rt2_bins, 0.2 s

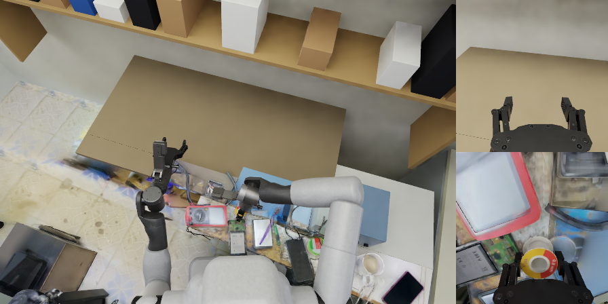R 345 -37 31, 3 8 -100, 94 -34 0, 49. L 571 217 262, 96 -17 -24, -17 -99 0, 72. Camera 50 26 1245, 43 -1 -90, -3 -100 0

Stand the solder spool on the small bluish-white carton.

0 127 124 143 128 129 128 228 128 128 128 128 128 128 0
